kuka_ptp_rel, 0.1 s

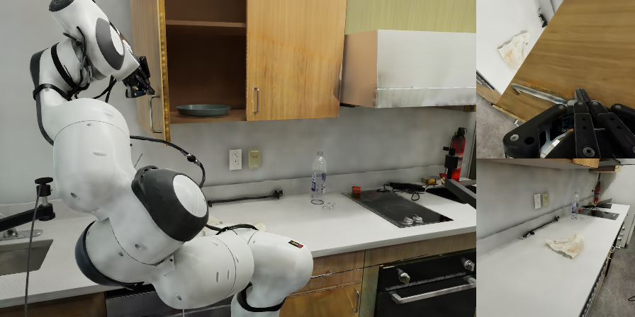R joints -39 -71 40 -110 17 104 118, 349 231 838, 74 -39 -55, 50 -23 83, 1. Camera -676 157 890, 96 -17 -24, -17 -98 0

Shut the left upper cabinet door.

PTP_REL {A1 0.62, A2 0.25, A3 -1.14, A4 -1.89, A5 0.08, A6 1.79, A7 -1.79}
